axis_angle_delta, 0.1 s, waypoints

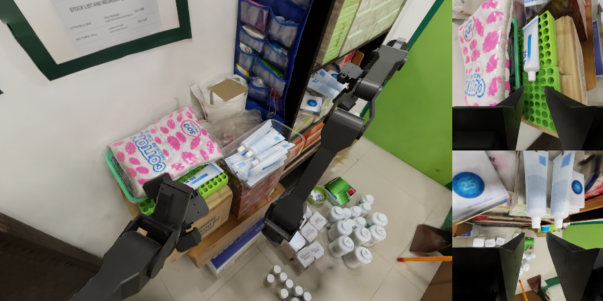R 165 -748 156, 42 -36 -84, 2 -92 40, 29. L 207 -43 127, 60 -42 -68, -73 6 -68, 28. Camera -65 10 663, 48 -38 -79, -63 -78 0

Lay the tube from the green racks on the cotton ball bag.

right position: 0.0 0.0 0.0; rotation: -0.99 0.17 0.01 0.6; gripper: 3.0
left position: 1.7 -0.7 -2.0; rotation: -0.11 -0.99 -0.09 3.2; gripper: 2.6
